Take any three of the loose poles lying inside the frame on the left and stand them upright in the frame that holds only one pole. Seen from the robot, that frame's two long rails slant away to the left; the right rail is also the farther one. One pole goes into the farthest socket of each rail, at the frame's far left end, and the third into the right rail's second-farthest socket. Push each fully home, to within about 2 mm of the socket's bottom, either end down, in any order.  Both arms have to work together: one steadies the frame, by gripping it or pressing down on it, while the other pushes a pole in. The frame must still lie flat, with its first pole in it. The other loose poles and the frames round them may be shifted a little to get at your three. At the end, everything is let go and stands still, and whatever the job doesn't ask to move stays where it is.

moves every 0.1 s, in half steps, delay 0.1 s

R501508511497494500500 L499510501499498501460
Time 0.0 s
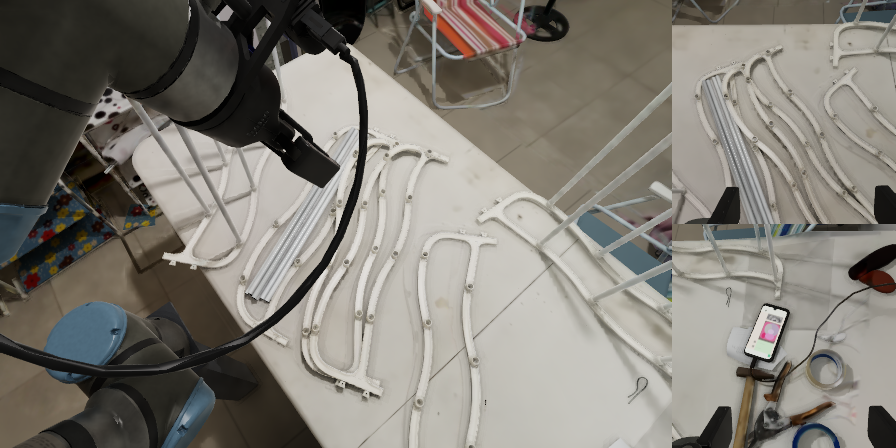C563 R608589171535588531564502423088 L489585318538587532564500423088

R502514521497490500500 L496520504497498503460
R498526552487474502500 L488546505495494506460
R497532575482462502500 L481564507492494506460
R483528603473444506500 L467596500488490511460
R474516609469436507500 L460610494484488512470
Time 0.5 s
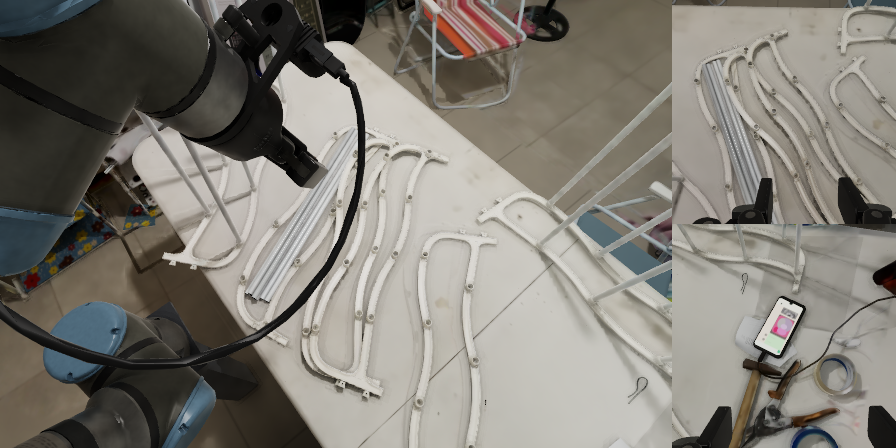C563 R608594182528592529577497436088 L486594318534589530567499425042

R461510615465430509500 L456624480484488515481
R456514614464430510500 L458626472482490514500
R449536616467430510500 L463628464484494512500
R449552619468430512500 L467628462485494511500
R446580616472436510500 L467628462485494511500
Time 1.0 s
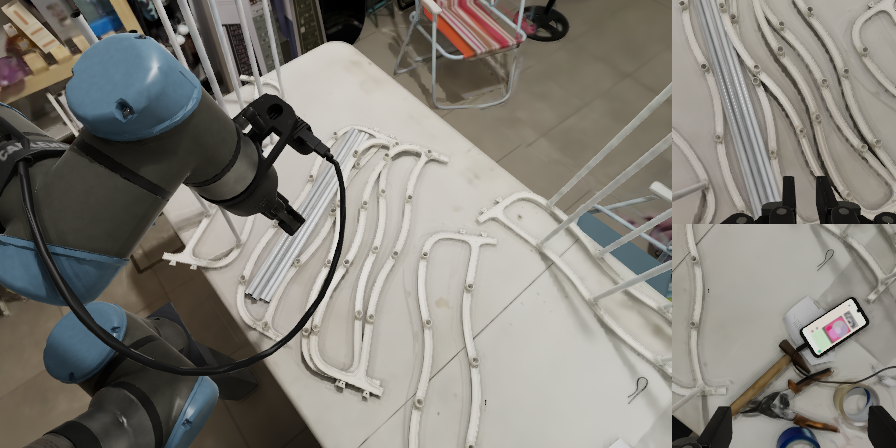C563 R598600208508599513599493487088 L477622313522596519572497431018

R449590613475444510500 L461628465485492514500
R443606602479450508500 L450624471482488516500
R443610596482452508500 L441622476481484518500
R435616584485454505500 L428616478478478518500
R432618579486454504500 L421614480477476520500
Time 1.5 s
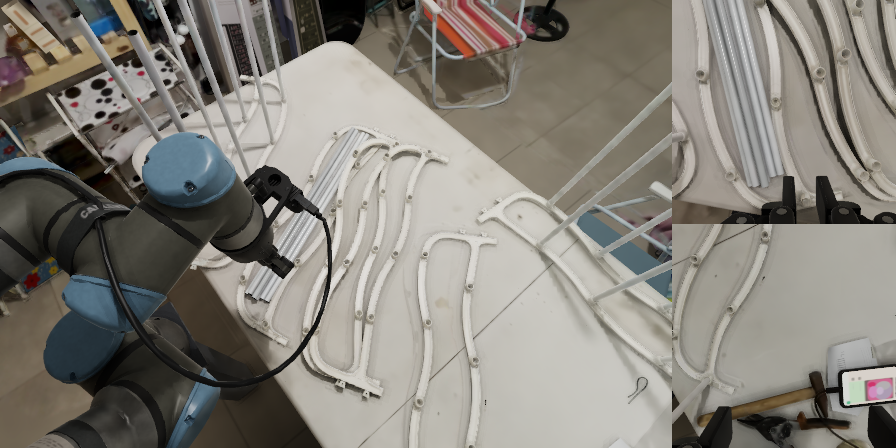C563 R585622232499600497595502531088 L467651306510599507578497438018

R421620569487454502500 L420608479477474520500
R418620564489452503500 L424608477477474520500
R409618553492450500500 L444594479482480514500
R406616547494446500500 L458584484488486511500
R394610537497440497500 L480556490493494505500
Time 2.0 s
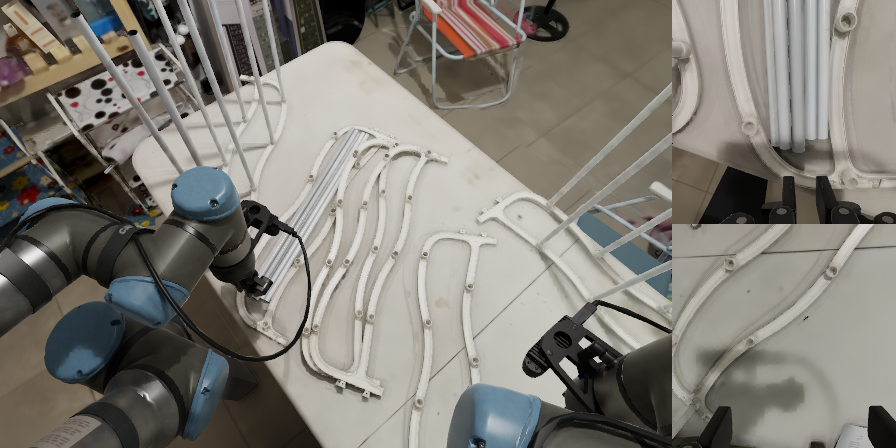C563 R567649246500599488577508564088 L451675301496600491589499454018

R390606533498432496500 L488540495
R385598523504426493500 L499516499
R388594520508424491500 L499508499
R410590510510436492500
R432588509508450494500
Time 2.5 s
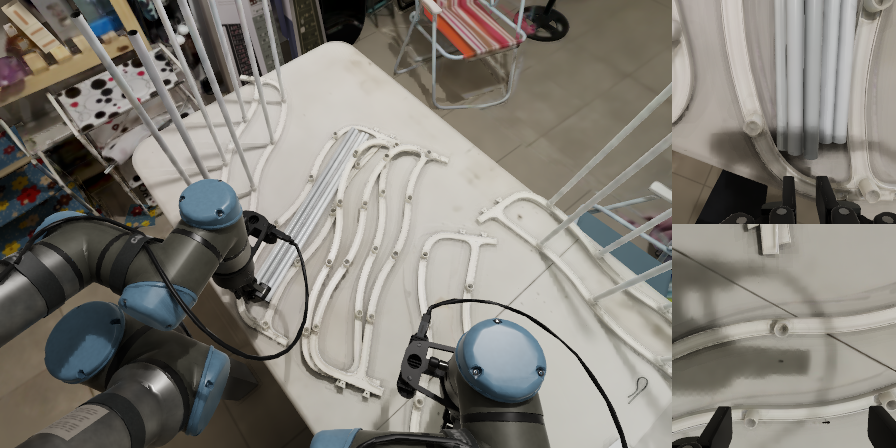C563 R542672253511599493532504595088 L449682300495599489590500455018

R468568503506474497500
R484550499501488499500
R499522499
R499510499
hold
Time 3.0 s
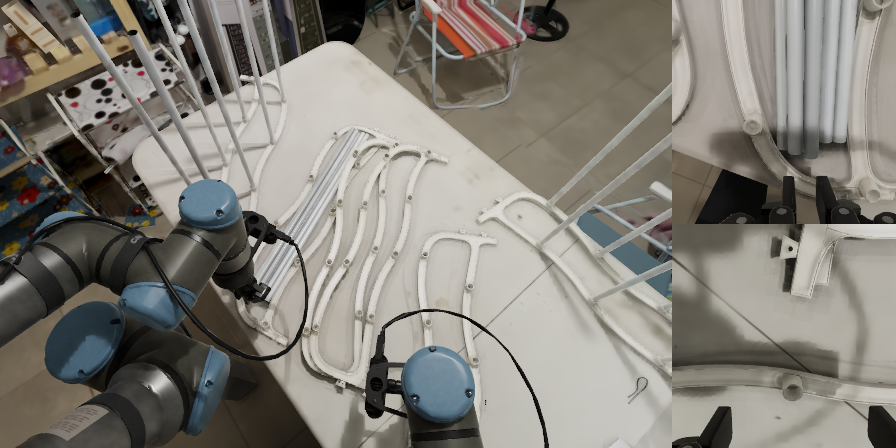C563 R535684253514599497516500599088 L449682300495599489590500455018

hold
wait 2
R494510500500498500460 L497510500
R489520498501496499460 L496520499
R487528496500498500460 L492532500
R493526496500500500460 L490538499
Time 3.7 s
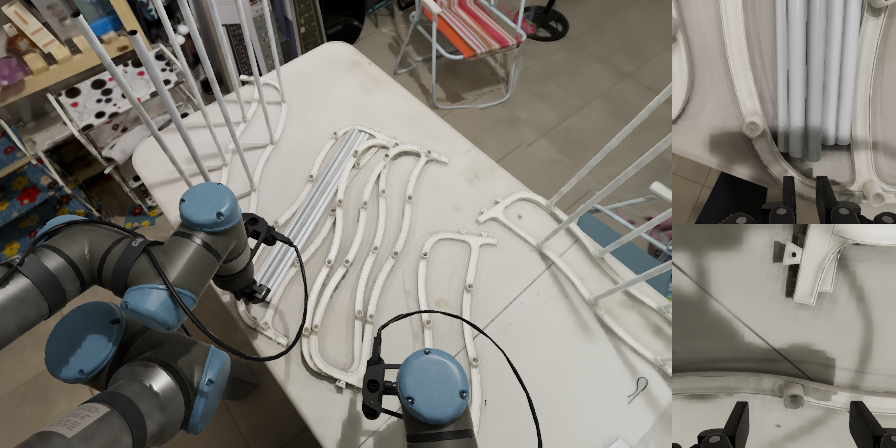C563 R534687253514599498514500599060 L448684300495599489590499455018

R499516499500500500460 L495530506
R499506499500500500460 L501520511
R500500500500500500473 L505508518
R500500500500500500482 L507504519
R500500500500500500482 L508500521
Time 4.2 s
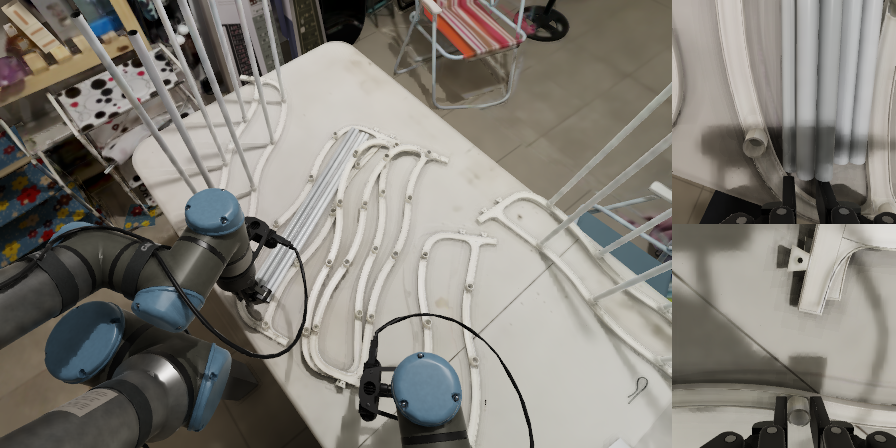C563 R534689252514599498514500599018 L448689301495599489590499455018

R500500500500500500482 L509498519
L508498518
L509500517
L506500511
L503500506
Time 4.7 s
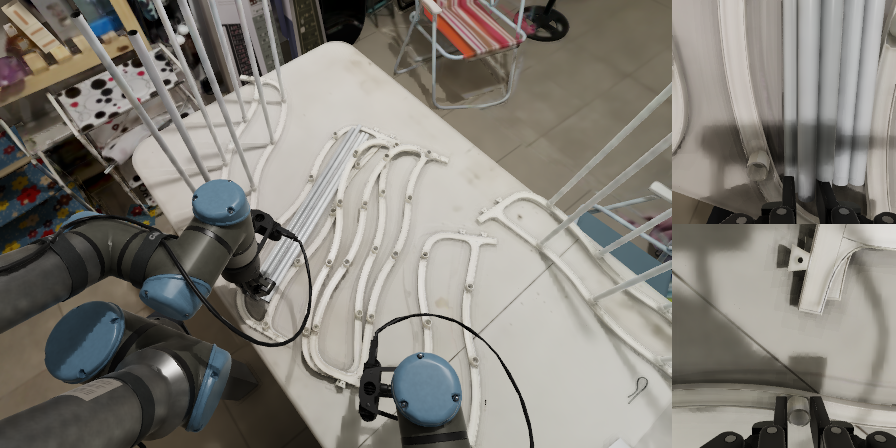C563 R534689252514599498514500599018 L450689305495599489590499455018

hold
hold
hold
L499498501501500501482
L499498501501500501482
L499498501501500501482
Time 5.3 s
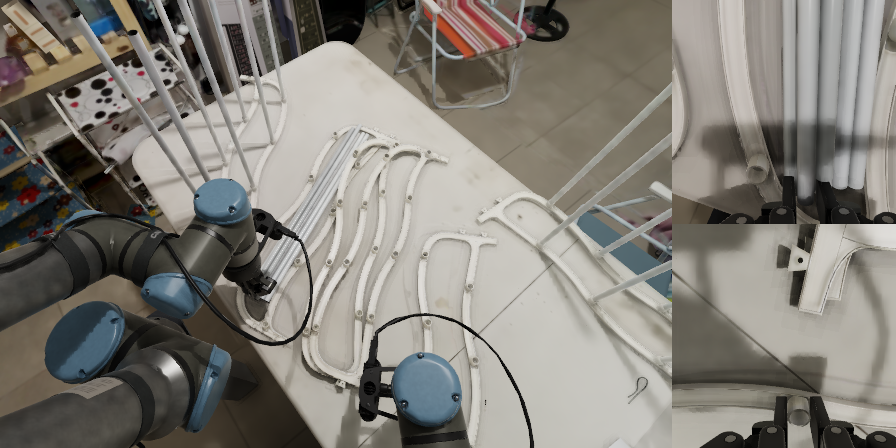C563 R534689252514599498514500599018 L450689305495599489590500455014

L501500501500500500489
L504488501500500500489
L509476502499498499489
L534450495500494492490
L559432488498488485490
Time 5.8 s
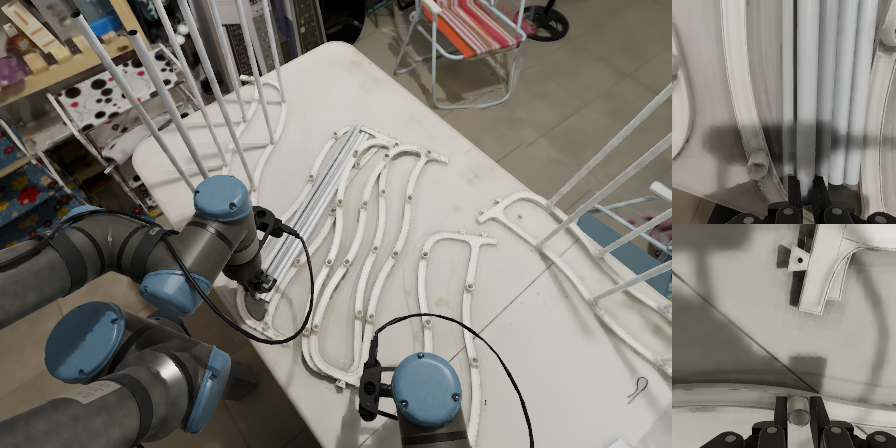C563 R534689252514599498514500599018 L451686305495599489590499456011

L601420472496480475490
L623422463493474469490
L639424453490472467490
L639426450487470467490
L636422448483470468490
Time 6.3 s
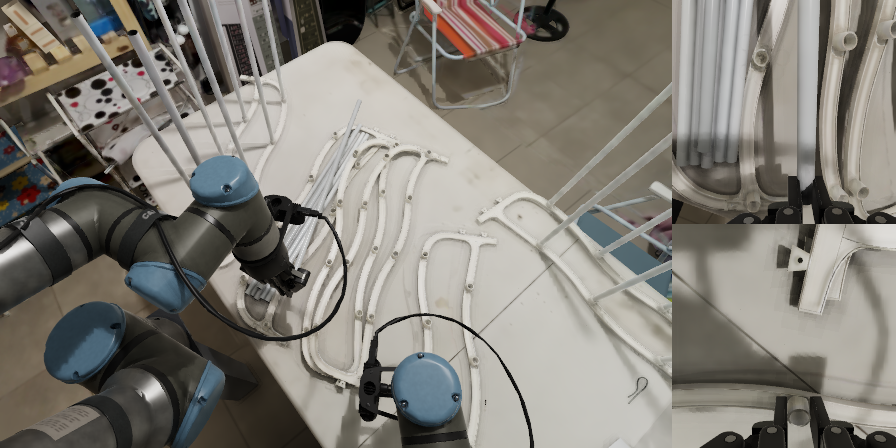C563 R534689252514599498514500599018 L475669298519597485594478473011

L633420448481470470490
L629410449480470471490
L626404450479470470490
L618394453477470471490
L614388457477472471490
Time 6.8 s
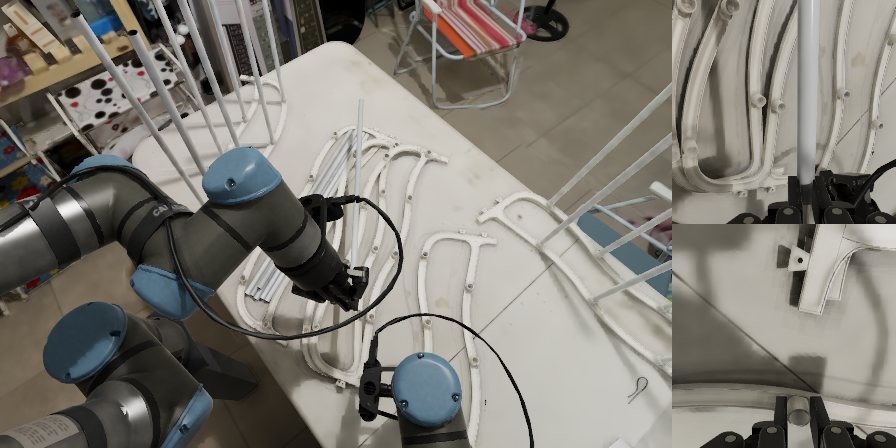C563 R534689252514599498514500599018 L505649287546586479589454501011

L604378465479472473490
L599372468479472473490
L589364473476472473490
L585360474476474473490
L577356480476474473490
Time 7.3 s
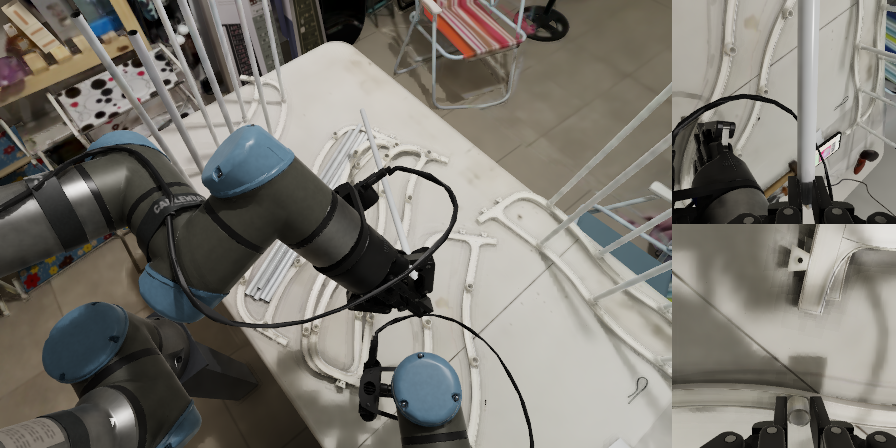C563 R534689252514599498514500599018 L528620279568570477573438529011

L573354482476474473490
L566350487472474472490
L562348486470476470490
L557346487465476471490
L556346486460476469490
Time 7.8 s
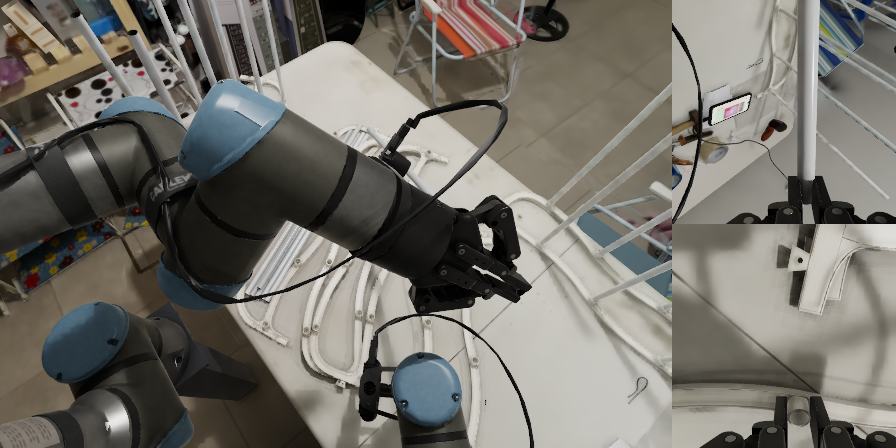C563 R534689252514599498514500599018 L544586276586548481550433556011

L556348489450478466490
L559354488443480465490
L558382490434484465490
L558408490430490470490
L552452493429496474490
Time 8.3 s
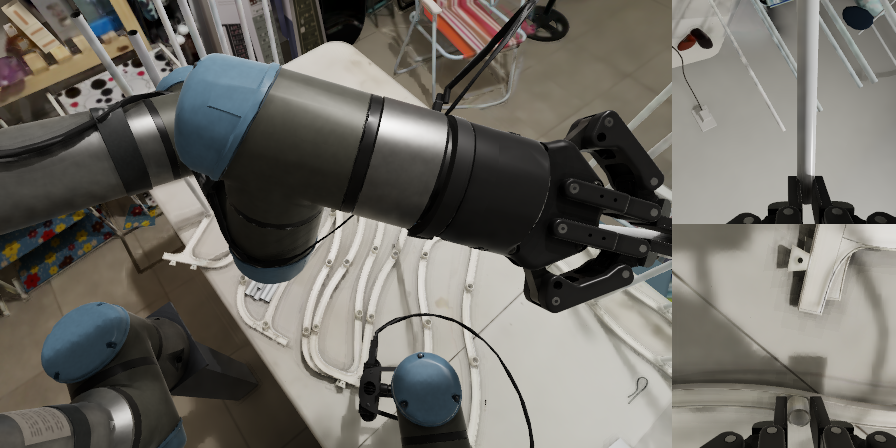C563 R534689252514599498514500599018 L557554274597515482523455586011

L549478493429502477490
L538516494441504482490
L529536494451506486490
L515544495473504491490
L508542497484504497490
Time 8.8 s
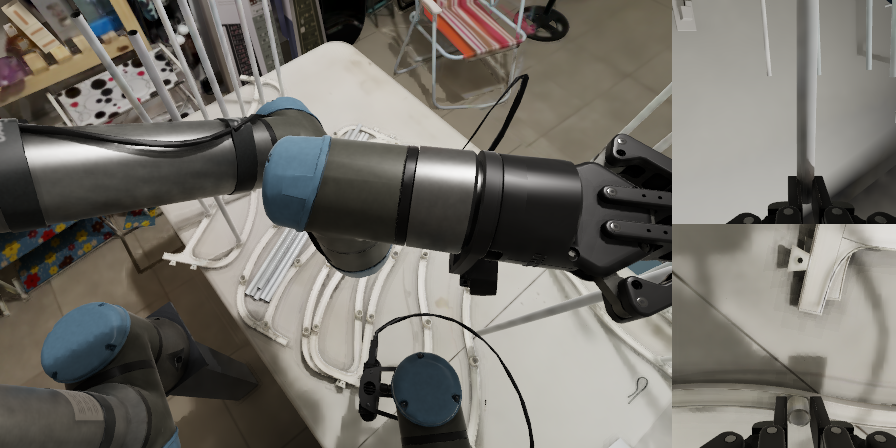C563 R534689252514599498514500599018 L566553272597490480520496598011

L503524497
L501512499
hold
hold
L491506495
L482508490
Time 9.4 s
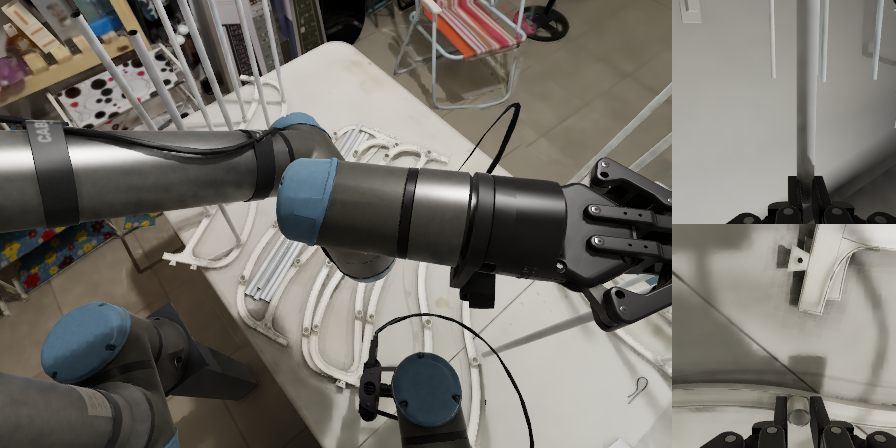C563 R534689252514599498514500599018 L566558272597488479521500598011

L478508488
L482506490
L490508493
L494508497
L499510499
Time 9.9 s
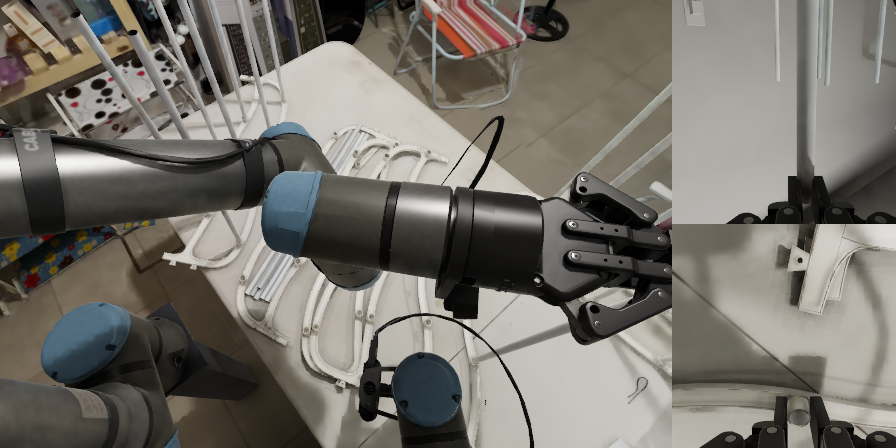C563 R534689252514599498514500599018 L563560270597488479521500598011

L500514500
L500516500
L500516500
L500510500
L500506500
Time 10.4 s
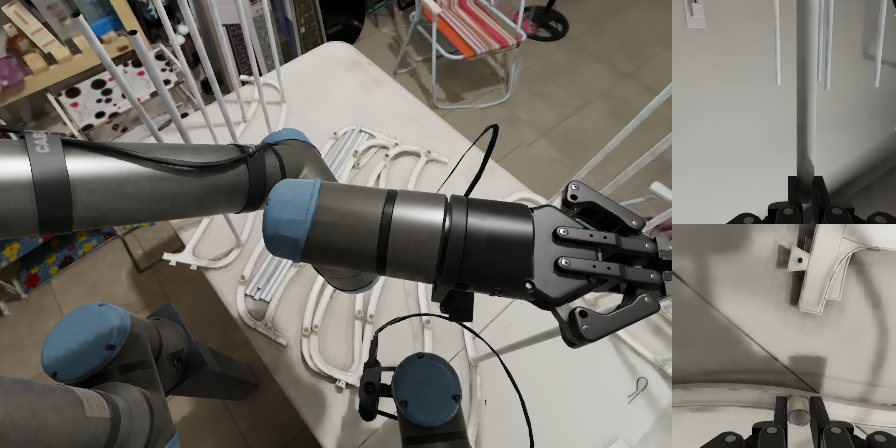C563 R534689252514599498514500599018 L563562270597488479521500598011

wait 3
L500506500
L500512500
L500516500
L501516501
L501510501
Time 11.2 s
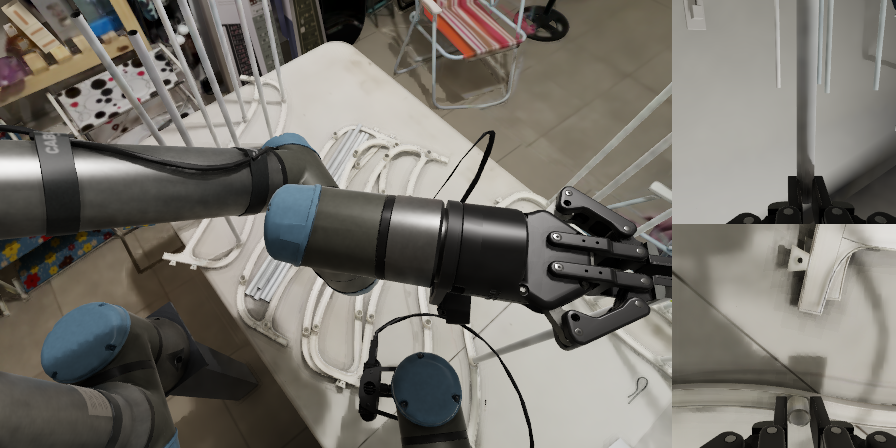C563 R534689252514599498514500599018 L563564270597488479521500598011

L501510501
L501510501
L501510501
L504510501
L504510501
L503510503
L503510503
L504510501
L503510500
L503510500
L503510500
L503508500
L501504501499500501514
L500502500500500500507
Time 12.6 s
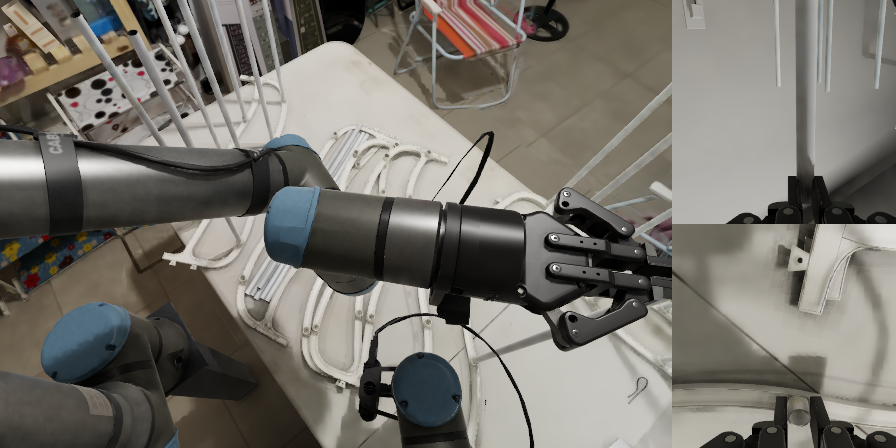C563 R534689252514599498514500599018 L563564270597487479521499598011

L489496503501500501507
L478490507
L461496513515496508500
L456506516528494514500
L453532517545496522500
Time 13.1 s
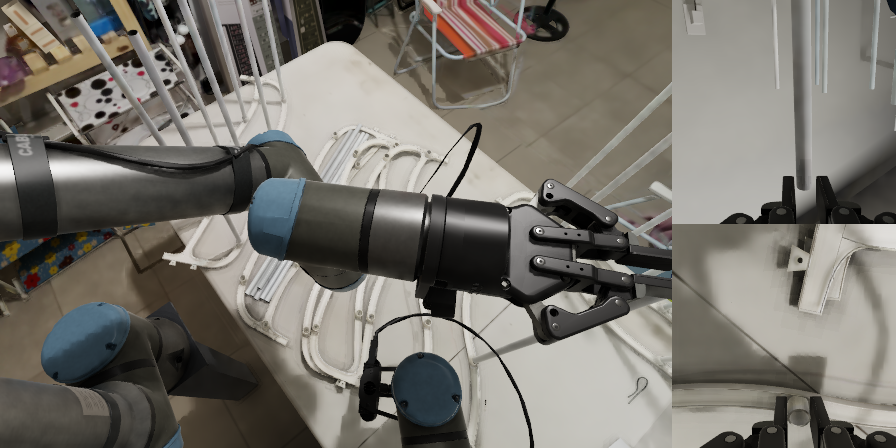C563 R534689252514599498514500599018 L558564271597492479520495598018

L460550515551498527500
L462574512554504530500
L462580509554506530500
L458592508552512528500
L455596505551516530500
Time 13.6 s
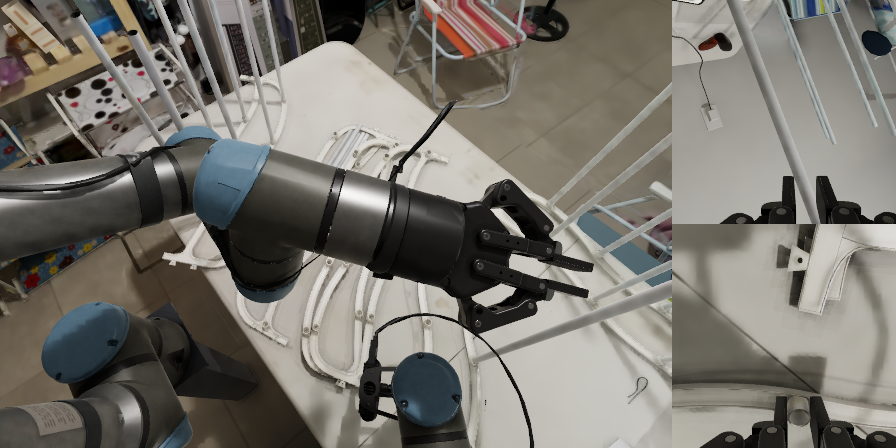C563 R534689252514599498514500599018 L549579274596521480527462589018

L448604510545518530500
L442608510543520530500
L430616521541522529500
L422620527541524532500
L416622537540522531500
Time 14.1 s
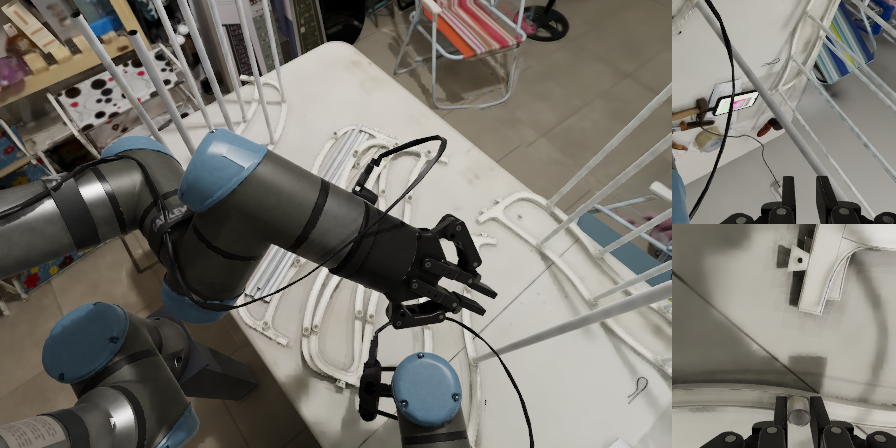C563 R534689252514599498514500599018 L536604277584550479550444566018

L413622540538522532500
L409620544537522531500
L404616543536524532500
L399612543534526531500
L396610544533528532500
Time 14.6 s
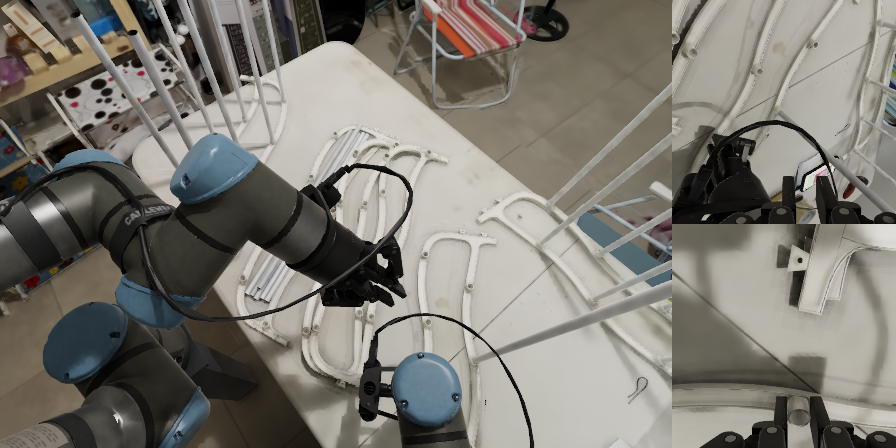C563 R534689252514599498514500599018 L515631286564575484574444537018

L390604541531530534500
L387602538529532534500
L378596533524536536500
L377594529522540536500
L371588521517544537500
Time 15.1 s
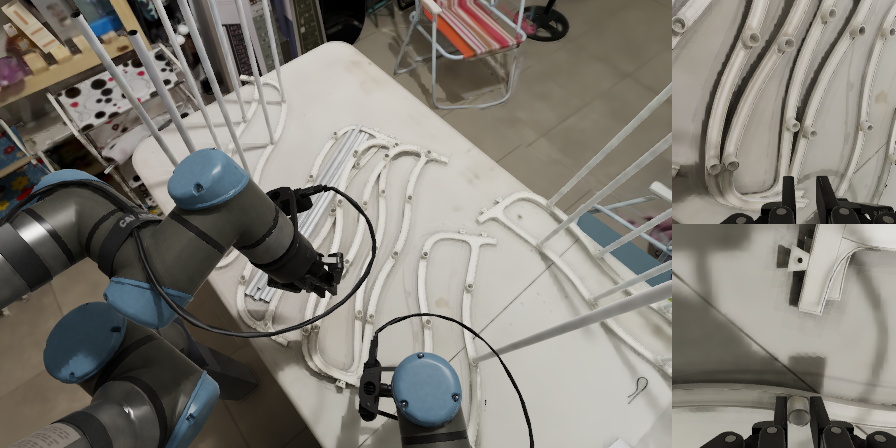C563 R534689252514599498514500599018 L489655295538592490592462504018

L369586517515546537500
L366580511509546538500
L366578508505548537500
L385572502500542533500
L405568498498536526500
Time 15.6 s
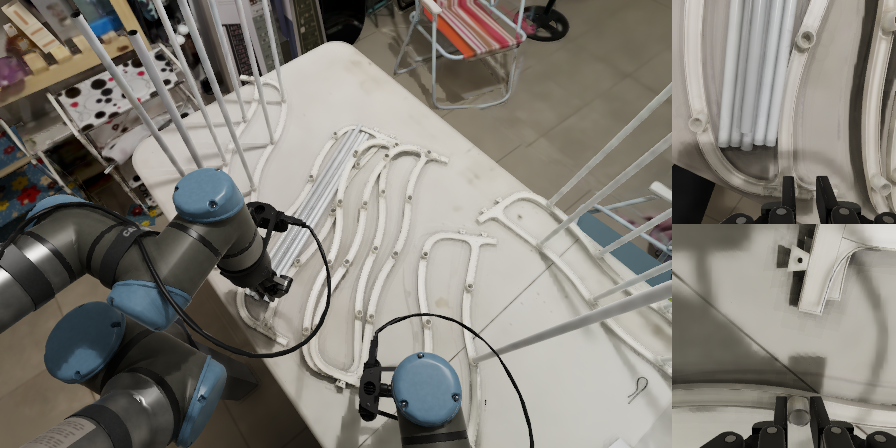C563 R534689252514599498514500599018 L460674298506599490594491467018

L443550497499522516500
L467538497499512507500
L492518500
L497508500
hold
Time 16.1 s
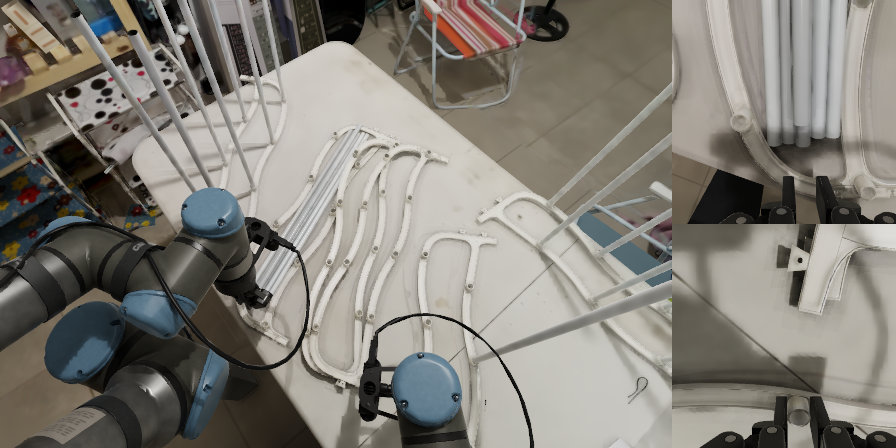C563 R534689252514599498514500599018 L449683297495599489589499455018

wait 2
L503496511
L507494519
L515498535
L516502542501498501500
L513518533
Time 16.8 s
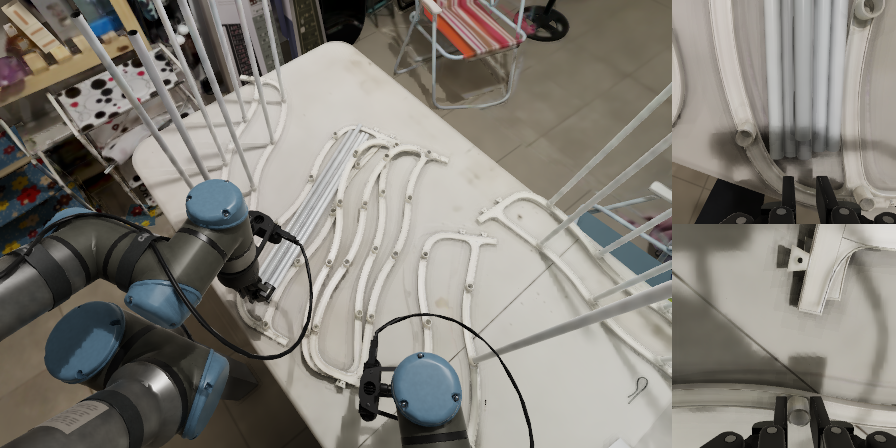C563 R534689252514599498514500599018 L451683302495599489589499455018

L508528518
L505530510
L506522511
L506514514
L508512515
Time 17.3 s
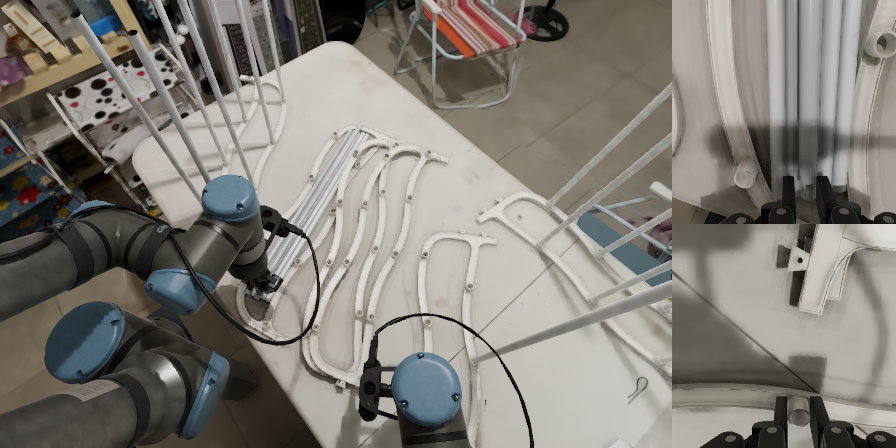C563 R534689252514599498514500599018 L453688306495599490589500455018

L506508514
L506506511
L503502506
L503500503
hold
